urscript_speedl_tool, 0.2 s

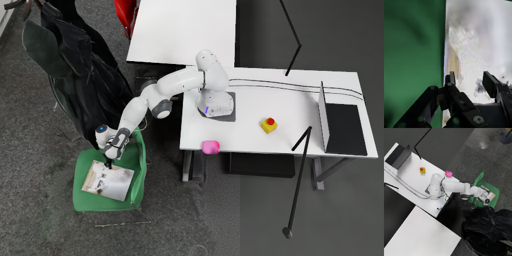R -531 1843 668, -4 95 -30, -14 -30 -94, 46. Camera 1611, 0 89 46, 100 0 0

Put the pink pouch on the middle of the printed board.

speedl(in_tool([0.003, 0.032, -0.108, -0.01, 0.02, 0.01]), a=5)
rq_move(73)
